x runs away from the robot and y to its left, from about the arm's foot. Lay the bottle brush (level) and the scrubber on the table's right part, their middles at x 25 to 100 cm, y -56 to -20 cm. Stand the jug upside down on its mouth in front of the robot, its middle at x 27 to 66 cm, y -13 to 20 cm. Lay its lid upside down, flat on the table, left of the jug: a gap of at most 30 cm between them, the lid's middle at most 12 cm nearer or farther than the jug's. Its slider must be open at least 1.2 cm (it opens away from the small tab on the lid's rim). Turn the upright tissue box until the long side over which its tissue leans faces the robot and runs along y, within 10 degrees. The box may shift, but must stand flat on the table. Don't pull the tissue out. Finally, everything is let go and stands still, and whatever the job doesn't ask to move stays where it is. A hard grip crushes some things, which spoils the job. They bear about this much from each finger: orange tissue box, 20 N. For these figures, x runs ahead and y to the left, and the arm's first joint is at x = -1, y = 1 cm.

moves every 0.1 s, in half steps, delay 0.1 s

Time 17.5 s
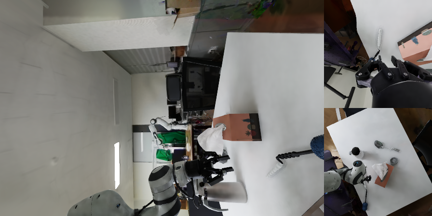C685 R642548261454586478555508417040e630399333

R539394460506494491489
R547420448510492489480
R554438433511490488490
R552458437510492489491
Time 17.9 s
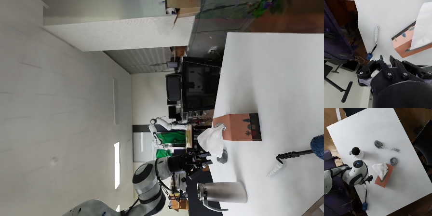C685 R645532256460589478560507420024e622393342

R558474428510490489491
R562486423511488488491
R567494420513486487491
R574506409513484484494
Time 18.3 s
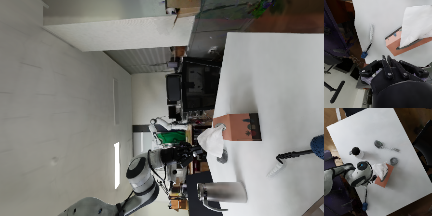C685 R651525248467592479566507425011e621393342

R580514402512482482494
R582520396514482481494
R568524417510488486500
R569526416510488486500
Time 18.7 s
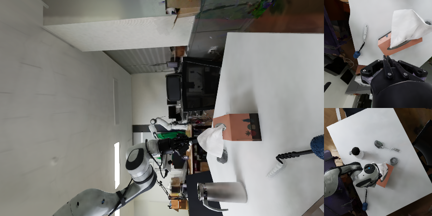C685 R658523237476595481574505433004e624396336

R574526416511486483500
R583524407513482480490
R570522421511488483496
R569526416511486483496
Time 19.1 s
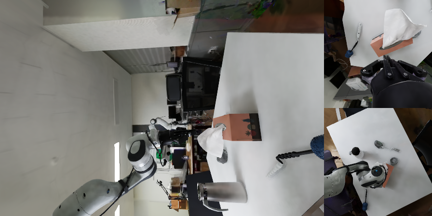C685 R664523228484597484580503440002e627399329

R574532416512484482500
R580534414516482480500
R582542410517480479500
R583552407521480477500
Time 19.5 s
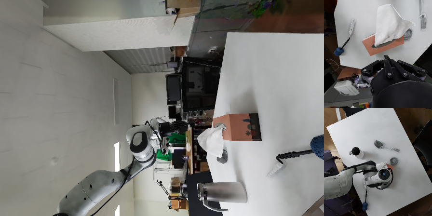C685 R670524218493599486586499448000e629404321

R577554416519482478500
R576568419521480477500
R578578422521478474500
R573574433520480475500
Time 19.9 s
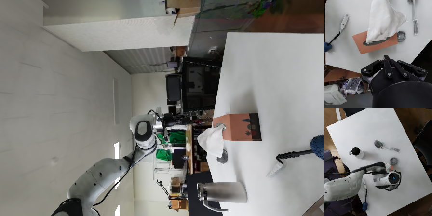C685 R677529207502600493591495459000e630413310

R569584438519480474500
R567592442520480472500e511624411
R563590449519482474500e510624420
R560598453519482474500
